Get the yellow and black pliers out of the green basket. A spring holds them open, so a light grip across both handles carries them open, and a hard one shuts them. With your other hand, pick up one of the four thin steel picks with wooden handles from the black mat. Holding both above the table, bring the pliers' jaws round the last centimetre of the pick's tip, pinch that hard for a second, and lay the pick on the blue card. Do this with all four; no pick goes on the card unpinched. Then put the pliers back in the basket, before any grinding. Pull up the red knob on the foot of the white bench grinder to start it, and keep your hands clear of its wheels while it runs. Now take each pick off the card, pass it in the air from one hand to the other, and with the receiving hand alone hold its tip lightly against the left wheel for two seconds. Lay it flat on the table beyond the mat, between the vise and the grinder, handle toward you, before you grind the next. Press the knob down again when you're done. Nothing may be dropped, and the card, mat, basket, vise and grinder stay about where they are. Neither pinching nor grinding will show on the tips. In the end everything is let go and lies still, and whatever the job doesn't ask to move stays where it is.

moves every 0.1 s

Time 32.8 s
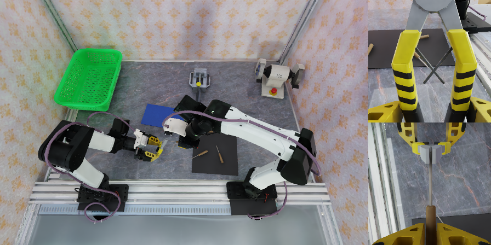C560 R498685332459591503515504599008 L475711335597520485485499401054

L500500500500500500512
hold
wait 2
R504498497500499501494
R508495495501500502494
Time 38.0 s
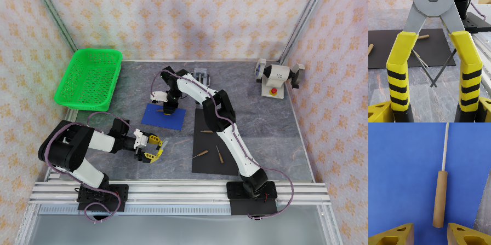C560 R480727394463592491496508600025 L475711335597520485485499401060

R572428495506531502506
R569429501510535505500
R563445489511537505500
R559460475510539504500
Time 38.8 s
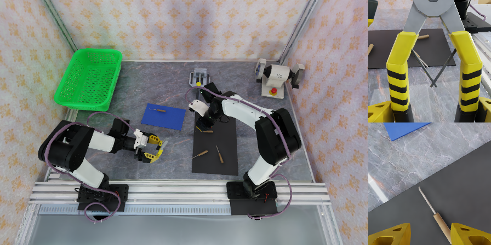C560 R522715365472595516560504580030 L475711335597520485485499401060

R531494448511539504500
R534496448511540504500
R535498448510540504500
R537501448509541504500
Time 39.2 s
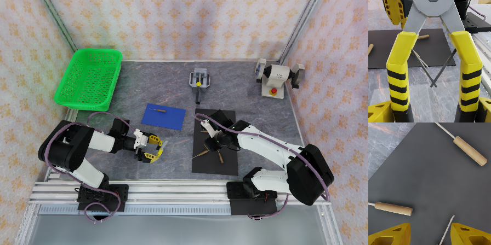C560 R532717344479593529581501558030 L475711335597520485485499401060

R534502457507537503500
R533504464504533501500
R529504476503527500500
R527503482503523499500
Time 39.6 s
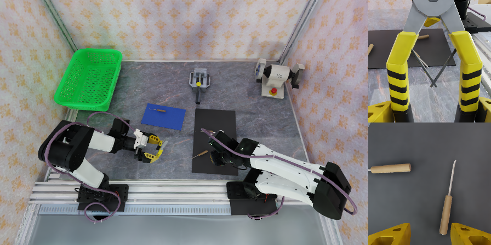C560 R538719331485593535593501537030 L475711335597520485485499401060

R521501491504517500500
R515499497504512500500
R511498501504509500500
R509497502504506500500
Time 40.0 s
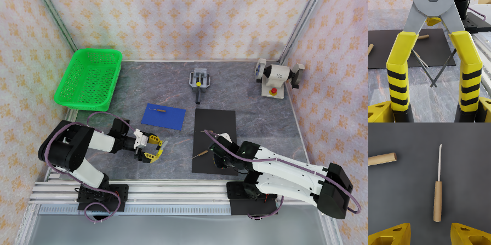C560 R540719329489593536596500528030 L475711335597520485485499401060

R508497502505504500500
R507497502505503500500
R505498501504503500500
R504499501502502500500
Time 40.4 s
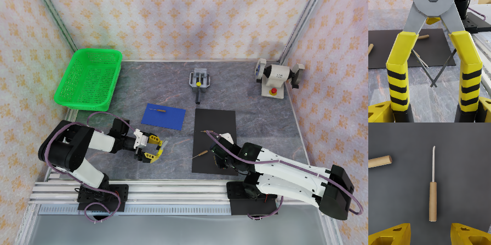C560 R542718329490591539597499526030 L475711335597520485485499401060

R503500501
hold
hold
hold
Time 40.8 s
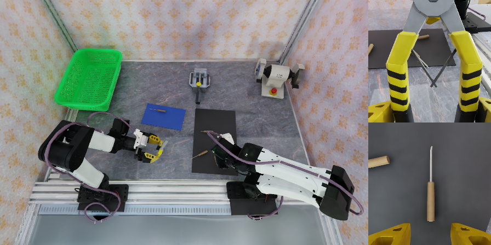C560 R542718329490591540597499525030 L475711335597520485485499401060

hold
R499506503
R498512506
R496519511500501500500
R490521516
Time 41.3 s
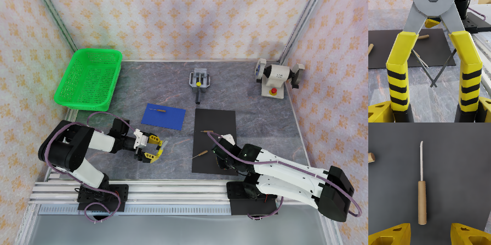C560 R544723330494592539597497523030 L475711335597520485485499401060

R486518516502499503500
R483514515503498505500
R483509512503497507500
R485507510503498507500
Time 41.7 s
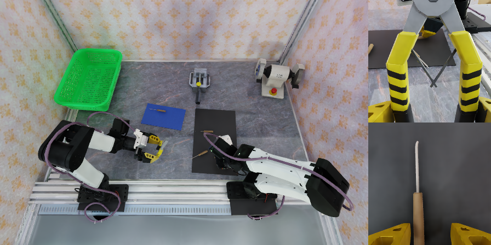C560 R544729332496592539597495522030 L475711335597520485485499401060

R489506505502498506500
R491506501501498505500
R491503501500498504500
R491501502500498504500
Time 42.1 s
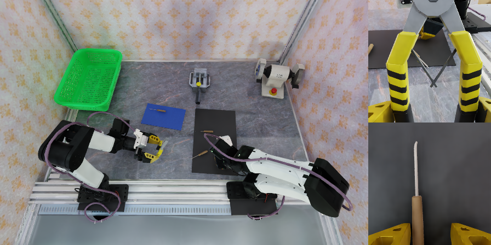C560 R544730333495592540597496522030 L475711335597520485485499401060

R491502502500498504500
R491501502500498504500
R491501502500498504500
R491501502500498504500
R491502502500498504500
R491501501500498504500
R491501502500498504500
R491501502500498504500
R494502499499498502500
R498504497498499501500
R501504495498499499500
R505505494497500498500
R505505494497500498470
R505505495497500498470
R504505495497500498489
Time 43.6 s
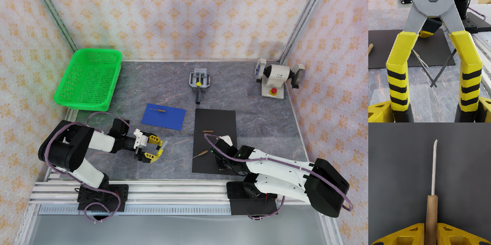C560 R544730333495592540597496522008 L475711335597520485485499401060

R504505495497500498493
R504505494497500498493
R504505495497500498493
R502500497498500499493
R501495499
R498487501500499500493
R496480504
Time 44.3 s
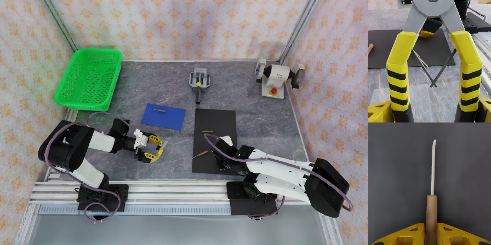C560 R545730332497592539597494522008 L475711335597520485485499401060

R489462510501492502493
R479445517503486505493
R465432514504474507493
R457428505503463507493
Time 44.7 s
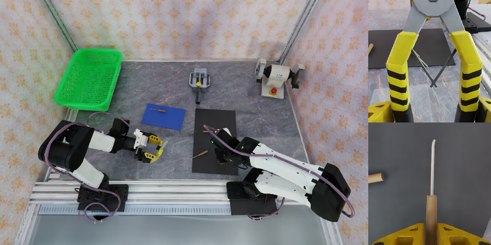C560 R541716336491591539594495533008 L475711335597520485485499401060

R452430494501455506493
R449431488501451505493
R446432483501448505493
R445433481501446505493
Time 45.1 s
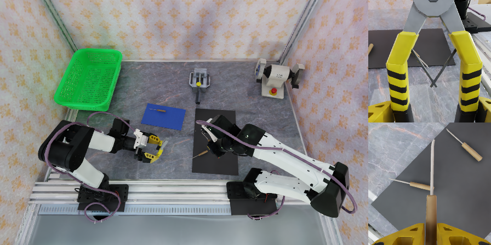C560 R527695335472590533573498569008 L475711335597520485485499401060

R443437482501447506493
R440439482501447507493
R438457487501455507493
R438472491501462507493
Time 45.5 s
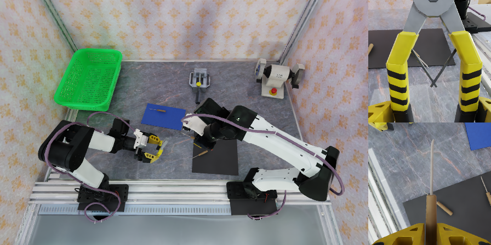C560 R511681333460590516537499593008 L475711335597520485485499401060

R451485493501472507493
R460487496501480508494
R470483498502487510494
R474480499503491511494
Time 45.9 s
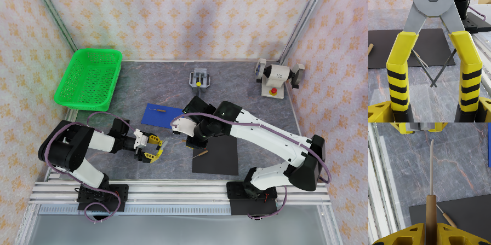C560 R505683331461592508522501598008 L475711335597520485485499401060

R477480500503493511494
R478480501503494511494
R478480501502494511494
R478480501502494511494
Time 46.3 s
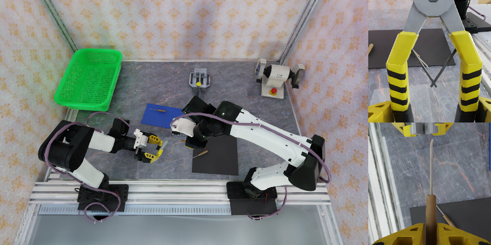C560 R504682331459591507519501598008 L475711335597520485485499401060

R480482501502495510494
R486489501502497506494
R492495501501498503494
R497499501
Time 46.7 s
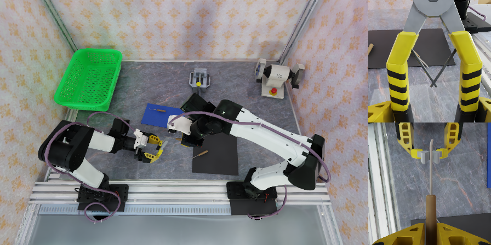C560 R499678331452588507515501599008 L475711335597520485485499401060

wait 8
R502503501500501499494
R502507500499501498494
R502511500498501496494
R503515499497501495494
R504519499497501494494
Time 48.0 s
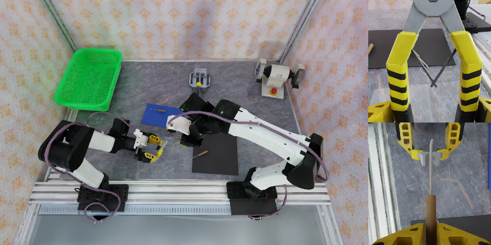C560 R499679331453588506515501599008 L475711335597520485485499401060

R505521499496501493494
R505522498496501493494
R506523498496501493494
R506519497497501494494
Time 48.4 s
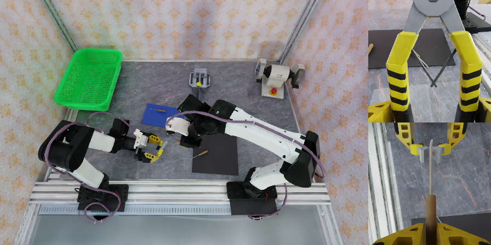C560 R499683331456590504515503599008 L475711335597520485485499401060

R506515498498501496494
R505512499498501496494
R505511499498501496494
R505511498498501497494
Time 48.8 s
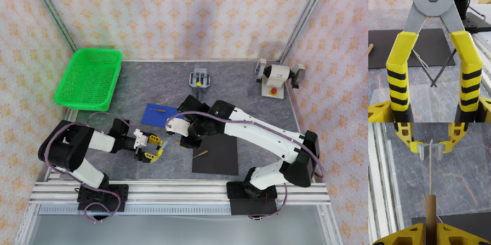C560 R499684331457590504515503599008 L475711335597520485485499401060

R505510498498501497494
R504509498498501497494
R502505499
R502503500
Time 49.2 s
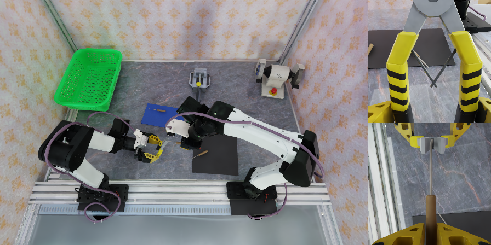C560 R500685331459591503515504599008 L475711335597520485485499401060

R502502500
R502501499
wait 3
L500500500500500500460
L500500500500500500460
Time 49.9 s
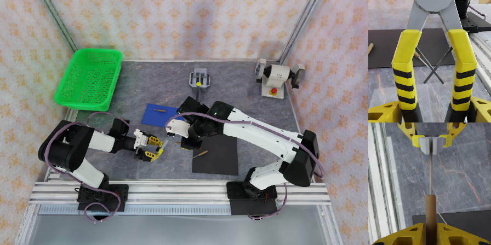C560 R500686331459591503515504599008 L475712335597520485485499401048

L500500499500500500460
L500500499500500499460
L500500499500500499460
L500500500500500500460
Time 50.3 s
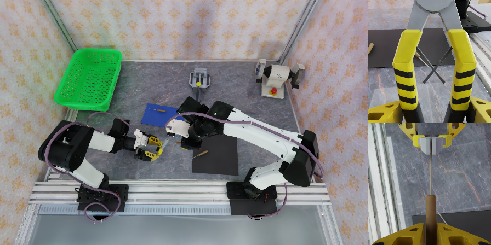C560 R500686331459591503515504599008 L475712335597520485485499401047

hold
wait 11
L500500499500500500514
L500500499500500500514
L500500500500500500512
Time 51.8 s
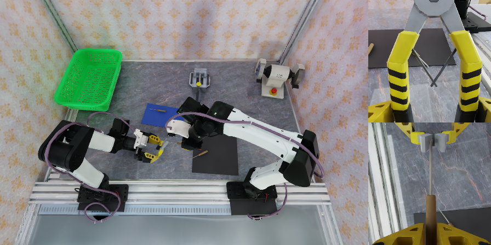C560 R500686330460592502516505599008 L475711335597520485485499401060

R498499501
R497499502
R497499502
R502497499502499502494
R506494497503499504494
R510490495504499506494
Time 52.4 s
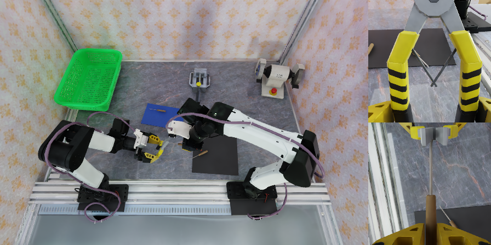C560 R502687330461592502517505598008 L475711335597520485485499401061

R513484494506500508494
R516481504505498507494
R518483516504496505494
R512495540501492500494
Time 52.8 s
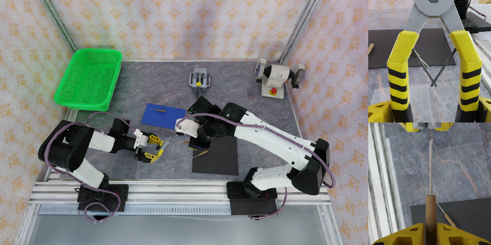C560 R507684331457590505518503598008 L475711335597520485485499401061

R503502556500487497494
R478514560500484498494
R460524555501482500494
R449529549503483503494
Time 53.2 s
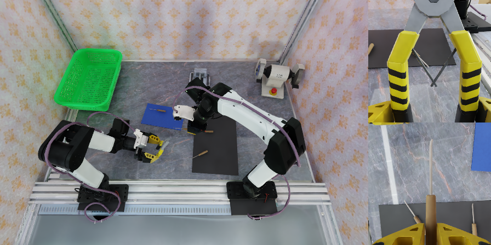C560 R505693350465594497511508599008 L475711335597520485485499401061

R441526553506485507494
R437524558507487508494
R436524559507488508494
R436526559507489508494
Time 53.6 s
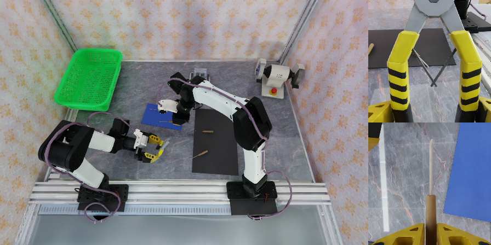C560 R488705367464593495501506600008 L475711335597520485485499401061

R439528557506489507494
R446535548505490506494
R452542540503490505494
R469544521502492504494
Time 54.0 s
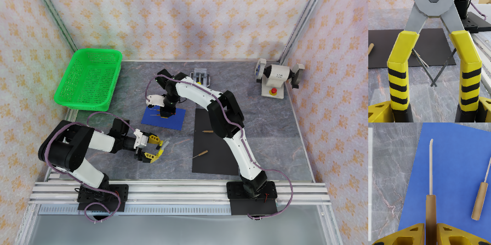C560 R474719383462593495495503600008 L475711335597520485485499401061

R479542509501494504494
R487530501502495504494
R487522501502496505494
R488516501502496504494
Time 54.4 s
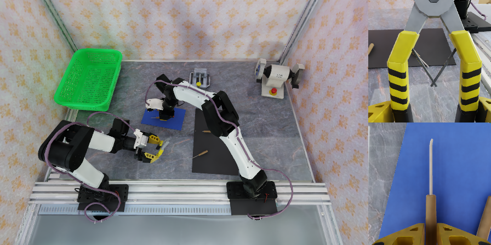C560 R472727385462592495493502600008 L475711335597520485485499401061

R489512500501496503494
R491509498500496503494
R492508497500496502494
R491508497500496502516
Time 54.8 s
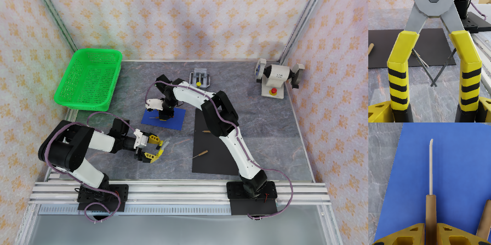C560 R471728385461592496493502600008 L475711335597520485485499401061

R492508497500496502516
R493507497500497502513
R495504499
R497501500
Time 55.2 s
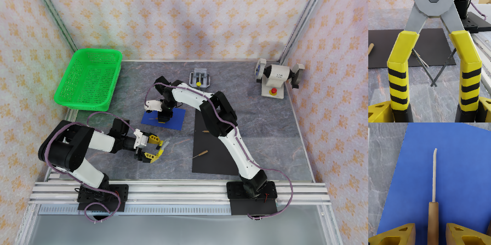C560 R470730385460591495490501600022 L475711335597520485485499401061

hold
R502494499
R505487499
R518471500
R531455501
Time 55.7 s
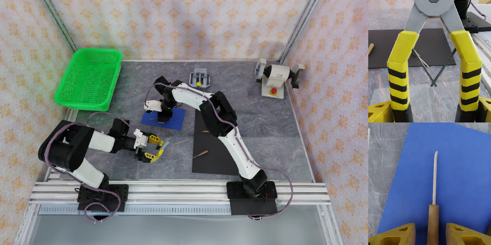C560 R470730384459591494489501599022 L475711335597520485485499401061

R555451503500503500506
R576449505501505500506
R589454504502507501506
R588461501502506501500
